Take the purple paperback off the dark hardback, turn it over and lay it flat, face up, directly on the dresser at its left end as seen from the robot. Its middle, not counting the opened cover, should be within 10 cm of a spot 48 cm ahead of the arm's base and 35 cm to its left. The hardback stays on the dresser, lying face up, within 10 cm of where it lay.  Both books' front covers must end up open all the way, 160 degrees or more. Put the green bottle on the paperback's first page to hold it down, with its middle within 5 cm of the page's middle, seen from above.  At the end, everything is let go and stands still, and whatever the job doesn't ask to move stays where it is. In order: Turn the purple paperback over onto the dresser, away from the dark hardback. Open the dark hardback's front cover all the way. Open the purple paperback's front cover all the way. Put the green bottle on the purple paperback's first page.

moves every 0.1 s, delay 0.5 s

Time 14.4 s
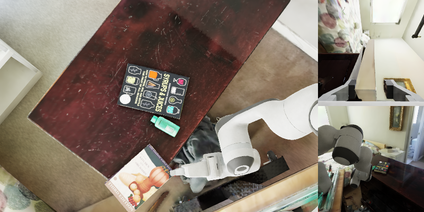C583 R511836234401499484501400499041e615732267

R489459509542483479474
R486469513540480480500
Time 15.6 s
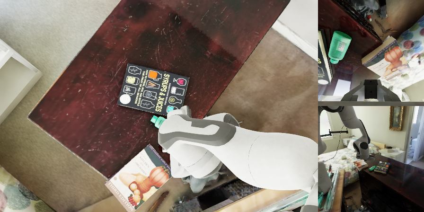C583 R505812255442580483507484402000e584678230

R490514520515483486500
R490511516513484489500
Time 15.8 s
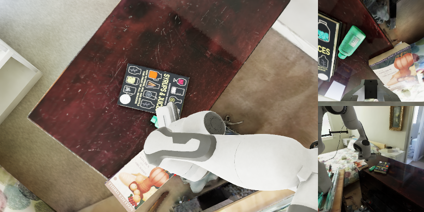C583 R501815260455588488524500403000e577681230

R490514517514483485500
R494511513512485487500
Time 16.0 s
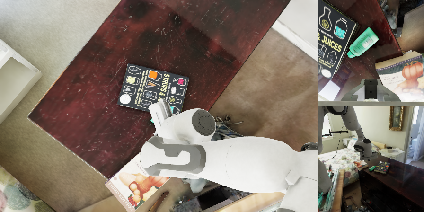C583 R499816263462592494536508407000e572682228

R491514517517480483500
R493510512512485488500
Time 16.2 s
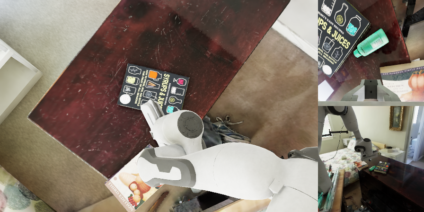C583 R497818266471596499548514414000e566683225

R494513515516482482500
R495513516519473475500
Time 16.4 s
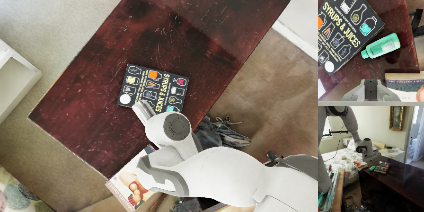C583 R494820269478597506560518422000e559685221

R493513516520476476500
R492513508515483483500
